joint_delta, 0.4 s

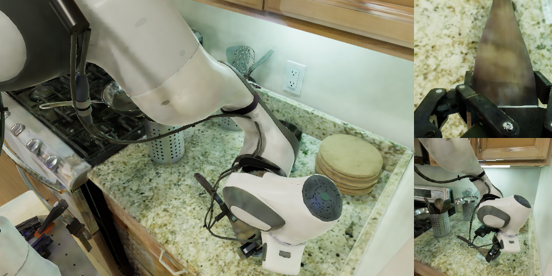R joints -27 28 -15 -122 39 135 30, 427 -317 37, 13 31 -94, 97 -23 6, 72. Camera 77 -473 706, 55 50 -67, 67 -74 0

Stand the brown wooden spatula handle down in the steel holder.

R499360531402550536312460
